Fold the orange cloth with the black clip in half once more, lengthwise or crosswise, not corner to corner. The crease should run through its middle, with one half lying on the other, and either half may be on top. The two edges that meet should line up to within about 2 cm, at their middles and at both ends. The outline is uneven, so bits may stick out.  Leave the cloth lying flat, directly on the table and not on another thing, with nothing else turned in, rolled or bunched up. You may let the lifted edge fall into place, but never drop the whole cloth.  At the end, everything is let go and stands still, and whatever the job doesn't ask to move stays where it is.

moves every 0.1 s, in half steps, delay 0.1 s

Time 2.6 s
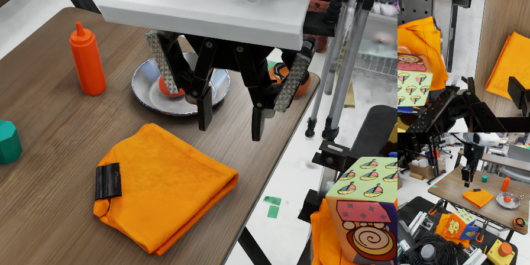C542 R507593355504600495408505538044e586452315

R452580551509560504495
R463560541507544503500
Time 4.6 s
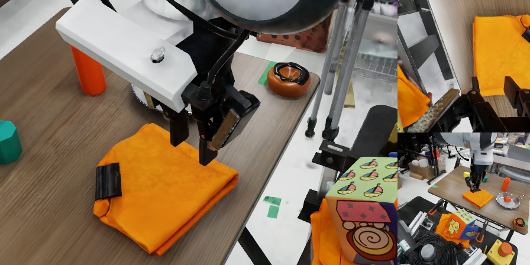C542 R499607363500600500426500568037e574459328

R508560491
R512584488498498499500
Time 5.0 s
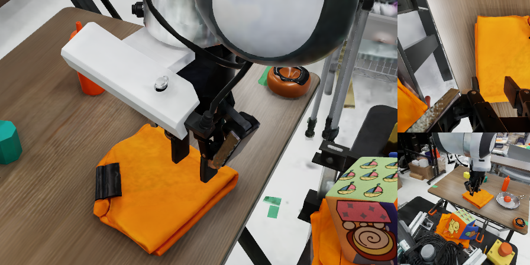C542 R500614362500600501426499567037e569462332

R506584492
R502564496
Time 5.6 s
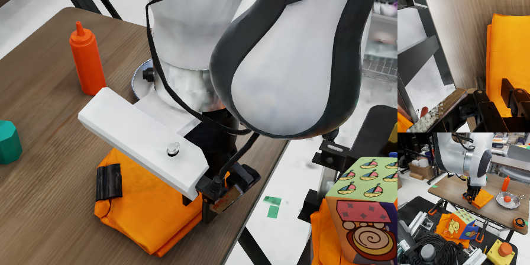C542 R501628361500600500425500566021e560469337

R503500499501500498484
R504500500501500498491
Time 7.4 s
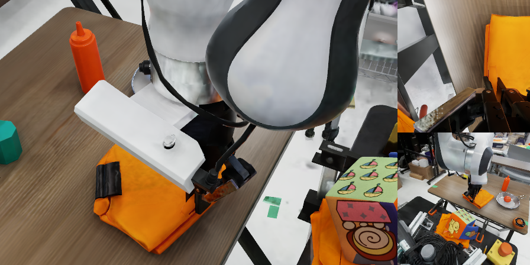C542 R500626362501600500425501566009e562468337

R472416519489498491491
R466418523485498489491
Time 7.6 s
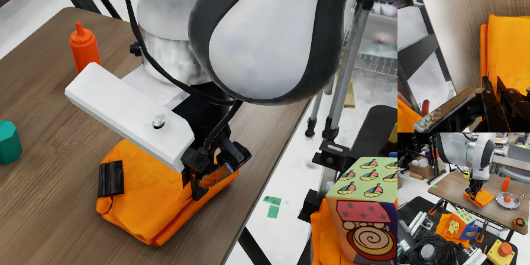C542 R499621363504600499426503567009e564466336

R455424529483496488491
R445432533481496488491
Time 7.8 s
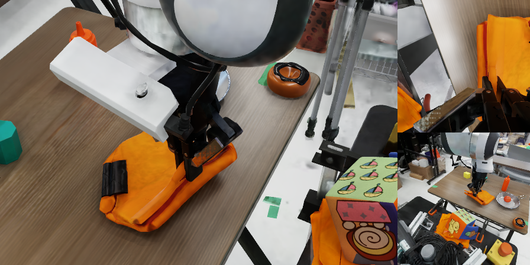C542 R498616366507600498426507567009e566465335

R434448537480494487491
R424464539476492485491
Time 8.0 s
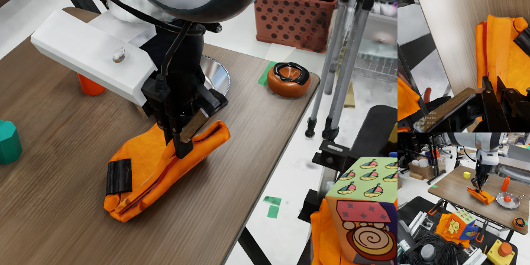C542 R495611369511599496426511566009e566465335

R416492538474490484491
R408514537470490483491
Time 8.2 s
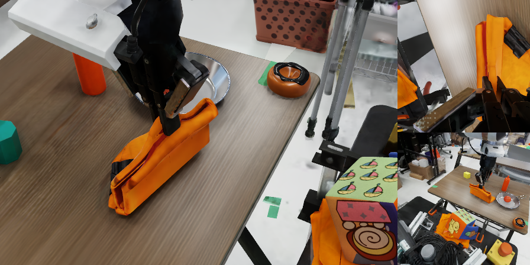C542 R491607373516599493426516565009e564467337

R408536532471490485491
R407548528471490485491
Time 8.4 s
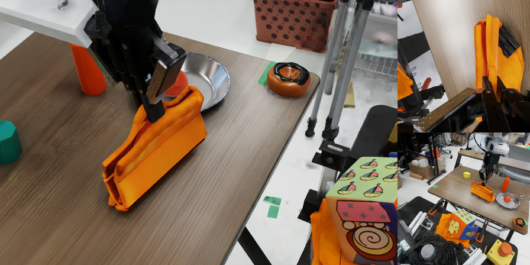C542 R487607377521597490426523563009e560471341

R414552522475492487491
R418550519477492488491
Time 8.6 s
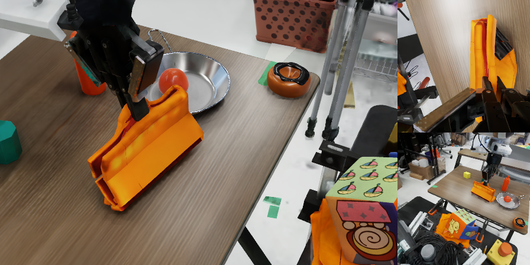C542 R482610380525596486427529561009e555478345

R425546518480492491491
R432542516482492492491
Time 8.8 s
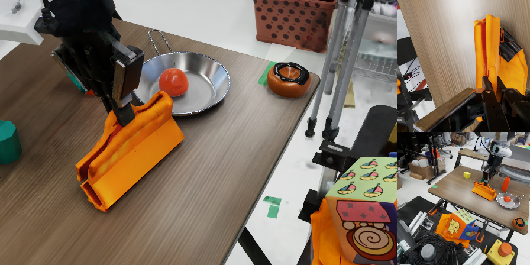C542 R478613382529594482427534560009e550485348

R444536515485492495491
R450532511486494496491
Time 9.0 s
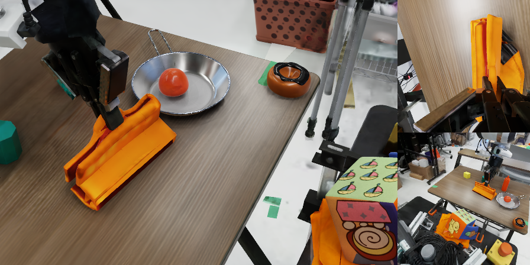C542 R475617384531593480428537559009e546492350

R461520505487494499491
R470510500489494500491
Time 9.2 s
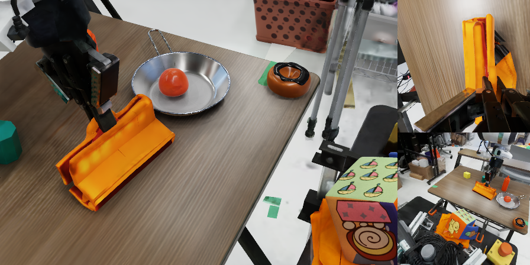C542 R472619385533592479429539558009e544497351

R477508492490494502491
R483504488490494502491
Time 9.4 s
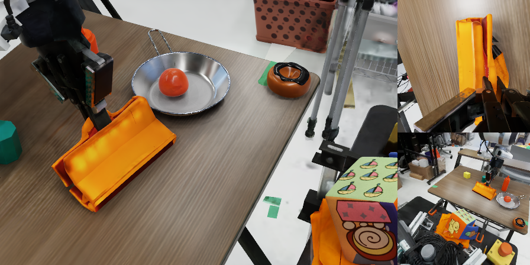C542 R471619386533592478429539558009e543499352

R486500487490494502491
R488500486490492502491
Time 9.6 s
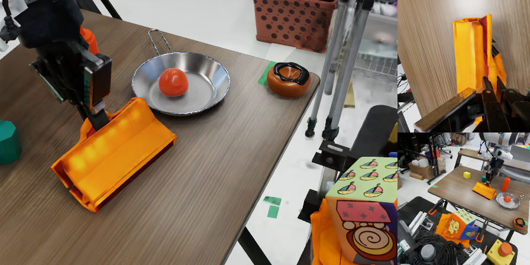C542 R471620386533592478429540558009e542500352

R488500486493494501491
R490500489495498502491
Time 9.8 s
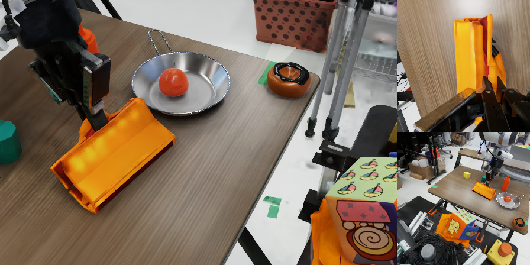C542 R470620386533591477427540556009e542501352

R492500492
R497498497
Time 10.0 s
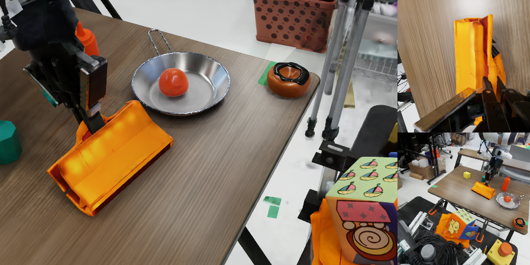C542 R469620385533591477427541555009e542502352

hold
hold
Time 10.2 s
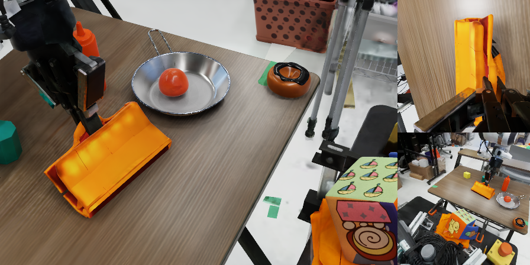C542 R469620385533591476427541554009e541502352

hold
R499496502500500500514
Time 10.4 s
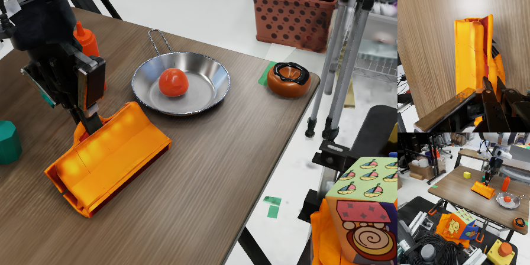C542 R469620385533591476427541554009e541502352

R498494504500500500513
R495486507502500501520
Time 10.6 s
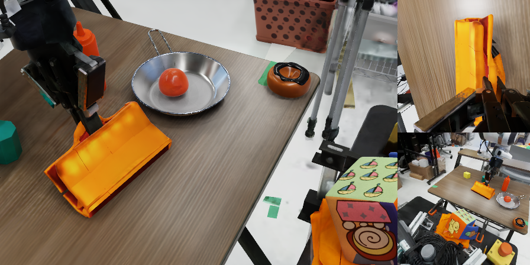C542 R469620385533591476427541554013e541502352

R492476508503500503511
R494458504506500507510
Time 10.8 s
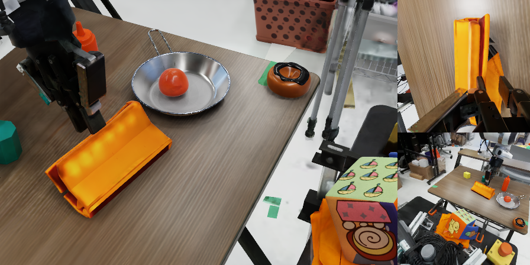C542 R468619385532591476427540555026e541502352

R499440502509500510505
R507420494513500516507
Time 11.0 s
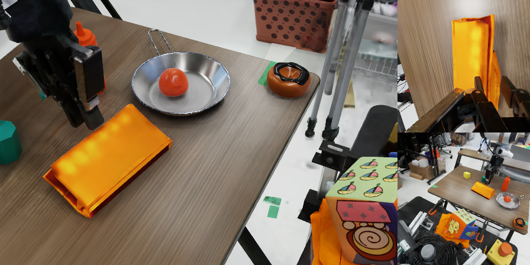C542 R467617386531592477426539555031e542501351

R518406488515500522500
R530410480515500522500
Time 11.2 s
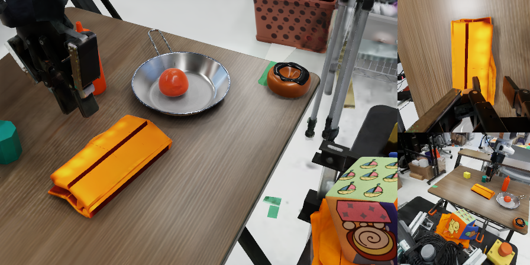C542 R466612387528594479425535556035e543497350

R543418477515500520500
R544442478513502514500
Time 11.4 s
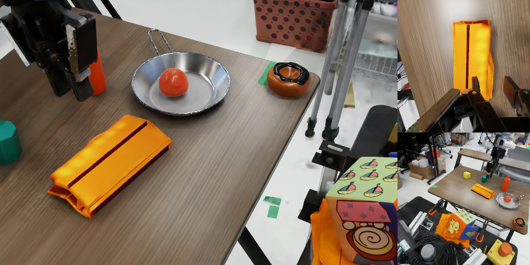C542 R465606386523596483423529557036e546489348

R543460477510502511500
R535478480506502507500
